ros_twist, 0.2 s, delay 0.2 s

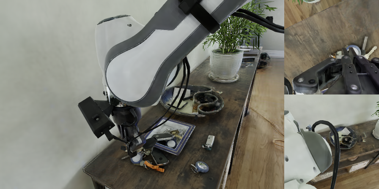R 660 147 64, 0 1 -100, 91 -42 0, 7. Camera 400 420 427, 54 -71 -45, -82 -57 -8

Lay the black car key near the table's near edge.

twist: {linear: {x: 0.001, y: 0.000, z: -0.002}, angular: {x: 0.00, y: 0.00, z: 0.00}}
gripper: {position: 0.000}
